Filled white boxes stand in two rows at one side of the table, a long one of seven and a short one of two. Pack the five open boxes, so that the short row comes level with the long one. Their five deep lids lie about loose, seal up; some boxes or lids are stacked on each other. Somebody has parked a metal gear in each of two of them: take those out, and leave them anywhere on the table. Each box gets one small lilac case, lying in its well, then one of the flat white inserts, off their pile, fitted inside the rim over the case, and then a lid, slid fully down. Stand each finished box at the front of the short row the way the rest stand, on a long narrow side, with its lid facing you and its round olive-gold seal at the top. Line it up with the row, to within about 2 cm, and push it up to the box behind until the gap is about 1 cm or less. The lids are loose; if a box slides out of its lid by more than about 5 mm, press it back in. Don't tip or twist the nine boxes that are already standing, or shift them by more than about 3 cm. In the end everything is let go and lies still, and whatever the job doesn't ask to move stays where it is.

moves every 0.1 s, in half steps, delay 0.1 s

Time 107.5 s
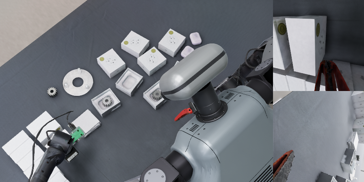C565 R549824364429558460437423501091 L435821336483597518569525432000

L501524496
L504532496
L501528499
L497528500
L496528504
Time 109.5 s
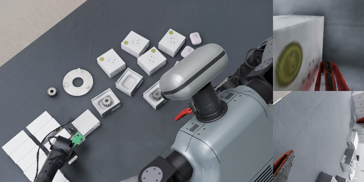C565 R549824364429558460437423501091 L430843340482597518569525432000

L480498525
L484498518
L494500511
L497500506
L497498506
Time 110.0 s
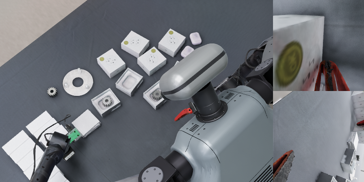C565 R549824364429558460437423501091 L427843343482597518569525432000

L506494497
L514488489
L520484483
L509488483
L500482489
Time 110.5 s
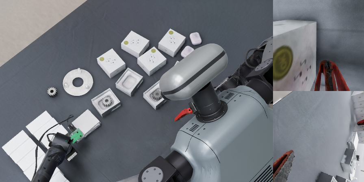C565 R549824364429558460437423501091 L431841341484597518569525432000

L499474493
L499466496
L502468493
L502468493
L502470493
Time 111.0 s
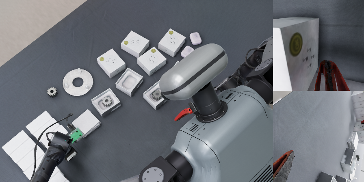C565 R549824364429558460437423501091 L431834340483597519568525431000

L502468493
L501480496
L499480496
L499474496
L497466500
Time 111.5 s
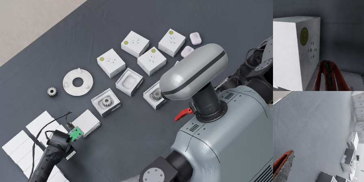C565 R549824364429558460437423501091 L431828340483597519569525432000

L499468499
L499468499
L497468497
L497468497
L499478496
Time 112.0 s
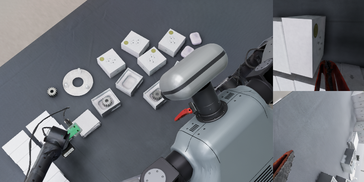C565 R549824364429558460437423501091 L430820341483597519569525432000

L493482504500500500540
L487482510500500500540
L483478514500498500540
L483478514500498500540
L483478517500500500540
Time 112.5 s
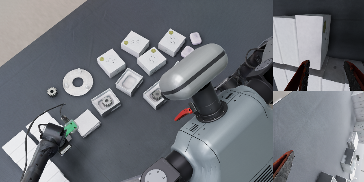C565 R549824364429558460437423501091 L428816343482597519569526433058

L484480515499500501533
L491490511499500501517
L499498504499500499506
hold
hold
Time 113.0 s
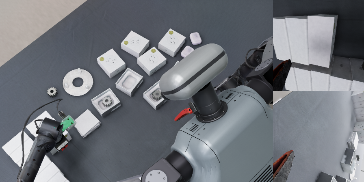C565 R549824364429558460437423501091 L426813345482597518569525433091

hold
hold
R499504504500500497500
R491514511502500493500
R480526522504500487500
R468538536509500483500
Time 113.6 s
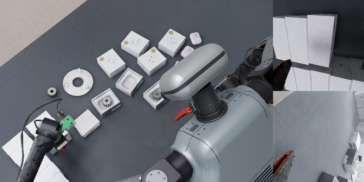C565 R549827365432562460432426501091 L426813344482597518569525433091

R456540546512498480500
R450536555513496476500
R444526563516496473500
R441514569517496472500
R440500570517494472500
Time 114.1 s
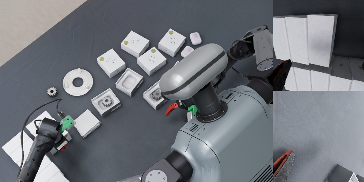C565 R542837378452581465415447494091 L426813344482597518569525433091

R440486570519494473500
R444472566519494473500
R450460557516494476500
R456454549514494480500
R466456542514496483500
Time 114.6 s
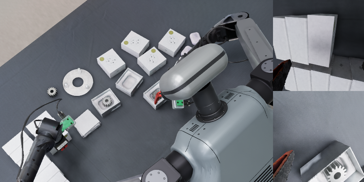C565 R533832392476594474405472486091 L426813344482597518569525433091

R473462529510496487500
R480474517507496493500
R487488510
R494496503
hold
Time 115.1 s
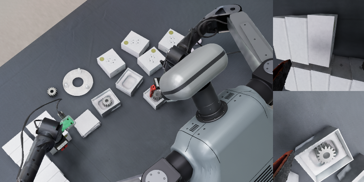C565 R530827396483596478404479482091 L426813344482597518569525433091

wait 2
R493504513503500492500
R481508535507498476500
R468504545509496466500
R466494531506496472500
R474492508503496489500
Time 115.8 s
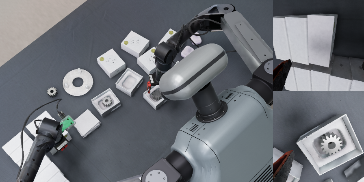C565 R527828404502598482402499480091 L426813344482597518569525433091

R487496498
hold
hold
hold
R500506503501500499464
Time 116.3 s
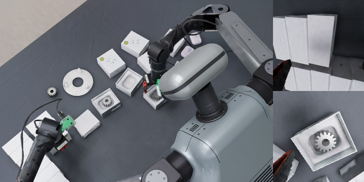C565 R526828403503598482402499479091 L426813344482597518569525433091

R501510501501500499464
R501512499500500500477
R501514499500500500495
R501514499
R501514499
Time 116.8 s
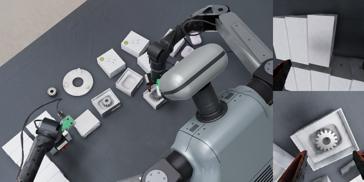C565 R526829404503599483402500479057 L426813344482597518569525433091

R503512497
R501512496
R501510496
R500510497
R501510496
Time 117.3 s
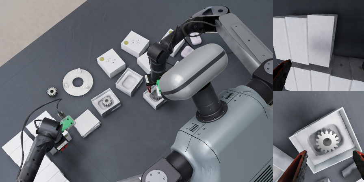C565 R526831404504599484402500479057 L426813344482597518569525433091

R501510496
R501510496
R501510499
R500510497
R501510496
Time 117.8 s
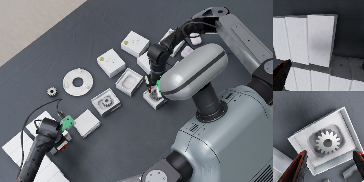C565 R526832404504599484402500479057 L426813344482597518569525433091

R501510496
R501510496
R500508497
R500506497
R500504497
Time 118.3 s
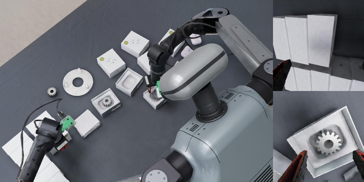C565 R526833404504599484402500479057 L426813344482597518569525433091

R501504496
R501504496
R500502497
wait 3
R500504497
R500508497
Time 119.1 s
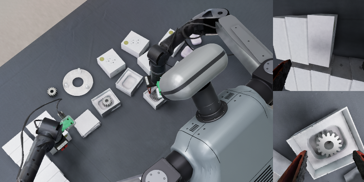C565 R526834404504599484402500479057 L426813344482597518569525433091

R500510497500502500500
R501510499
R501516499
R500522500
R500526500
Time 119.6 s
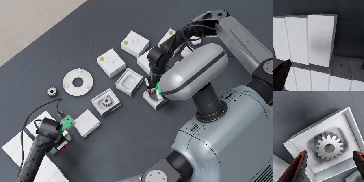C565 R526837404504599484402500480057 L426813344482597518569525433091

R501526499
R500518497
R500512497
R499504499497500500460
R500502500497500500460
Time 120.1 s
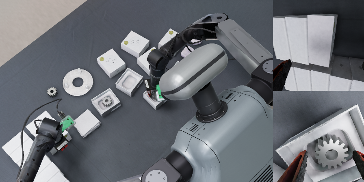C565 R526841404504599483402500479043 L426813344482597518569525433091

R500500500500502500460
R500500500500502500460
R500500500500500500460
R503500500500500500460
R501488501
R500476500
R500466500
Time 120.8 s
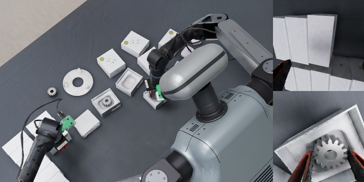C565 R526840403504598482402501480042 L426813344482597518569525433091

R497460503
R494470506
R496472507
R499468504
R499462504
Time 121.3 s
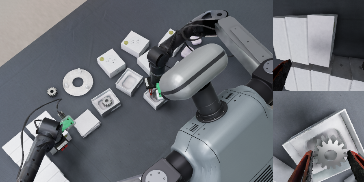C565 R526834402504598482402500480042 L426813344482597518569525433091

R497460508
R497470508
R498482507
R499492504
R500494503
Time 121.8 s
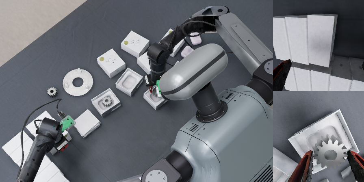C565 R526830403504598482402500480042 L426813344482597518569525433091

R500494503
R500494503
R500494503
R500496503
hold
hold
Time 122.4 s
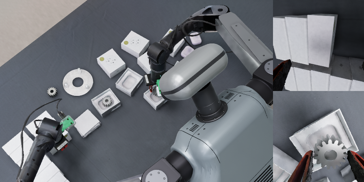C565 R526829403503598483402500480042 L426813344482597518569525433091

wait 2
R514500506
R551498520
R597496537
R634492546
R648490543
R635490530499506499490
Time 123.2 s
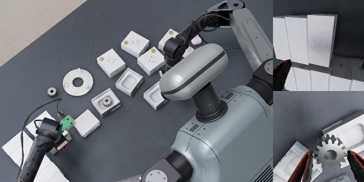C565 R547826408503598483403499478042 L426813344482597518569525433091

R596494518499506499490
R547500510
R513502504
hold
R499502496
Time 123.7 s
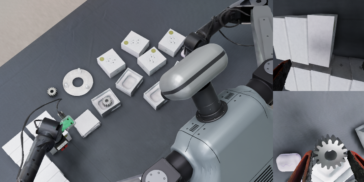C565 R560825411504598483402500481042 L426813344482597518569525433091

R499504496
R499504496
R500502497
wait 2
R521530499
R565580501
R592594497
R576562492497506491490
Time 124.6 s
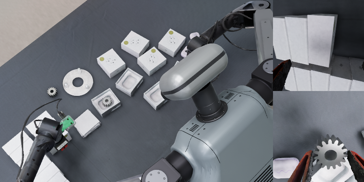C565 R566836412501599484402498478042 L426813344482597518569525433091

R538522493499504493490
R507504499
hold
hold
R500506500
R500514500
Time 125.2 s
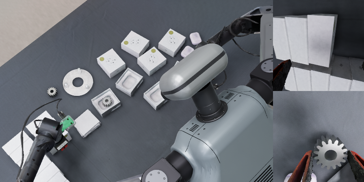C565 R571839411503599483402500480042 L426813344482597518569525433091

R500518500
R501520499
R501520501
R503520500
R500514500497500500517
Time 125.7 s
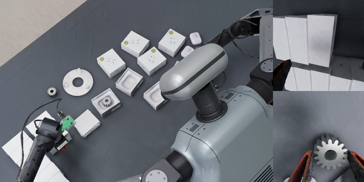C565 R571842411504599484402500480042 L426813344482597518569525433091

R500508500497500500517
R499504501500502500515
hold
hold
hold
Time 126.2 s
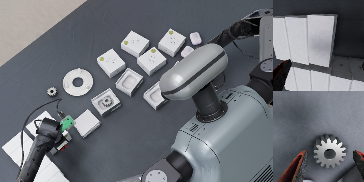C565 R571843411504598483402500480057 L426813344482597518569525433091

hold
R501490501
R500476500
R499468501
R496464504
R497464506
R498464507
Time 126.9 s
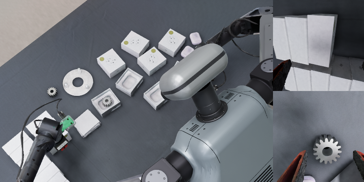C565 R571838410504598482402500480057 L426813344482597518569525433091

R498468507
R498466507
R500466506
R500476506504544493500
R500488506506588486500
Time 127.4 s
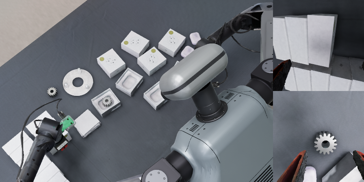C565 R571831410504598482400503494057 L426813344482597518569525433091

R500494503506600483535
R500496503504602482535
R500496503503558492522
R500496503501512499505
R500496503
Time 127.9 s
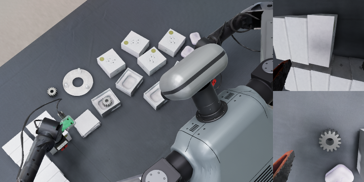C565 R571831410504598482417513555091 L426813344482597518569525433091

R499496501
R497496503
R497498503
R499498501
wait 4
R473502498499504504500
R408502492498516516500
R331498481494528528500
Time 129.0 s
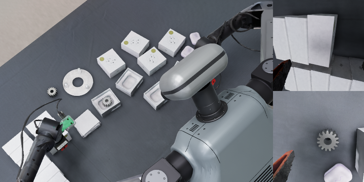C565 R566831411500598482421511561091 L426813344482597518569525433091

R283488466490528535500
R290476454487524532500
R349476457490512524500
R427486474496502513500
R477496491
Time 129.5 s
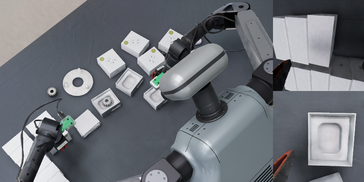C565 R527827403475594476432501574091 L426813344482597518569525433091

R496500501
R497502503
R497502503
hold
hold
hold
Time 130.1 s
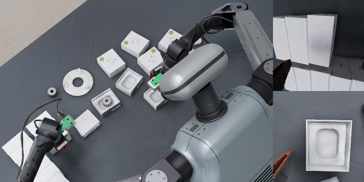C565 R527828403475594477433500574091 L426813344482597518569525433091

hold
R500510500
R500518500
R501522499
R504526496
R503526497
R501526496
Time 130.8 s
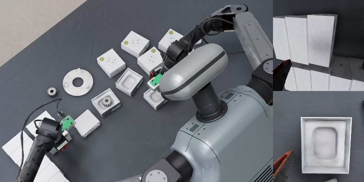C565 R527832405474594478434499575091 L426813344482597518569525433091

R501524496
R502522493
R502524493
R502528493
R502532493
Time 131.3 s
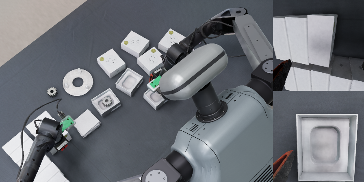C565 R527837405474594478434499575091 L426813344482597518569525433091

R503530492
R503522492
R502512493
R500508494
R500504494500498500460
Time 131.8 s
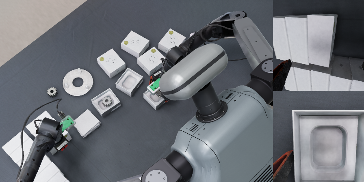C565 R527841405475594478434500575091 L426813344482597518569525433091

R500502494500498500460
R500502494500498500460
R500502494500498500460
R501500496500498500460
R501488496
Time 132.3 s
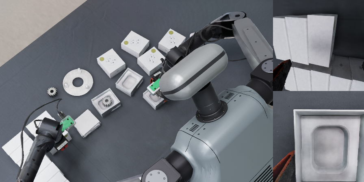C565 R527841404475594478433499574082 L426813344482597518569525433091

R500478497
R500472500
R499466504
R499464504
R497462506
R498462507
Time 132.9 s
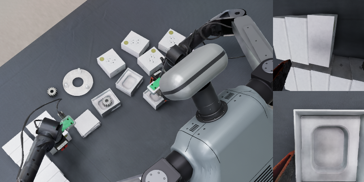C565 R527835403475594477433500574082 L426813344482597518569525433091

R498472507
R498484507
R500492506
R501496504
R501496504
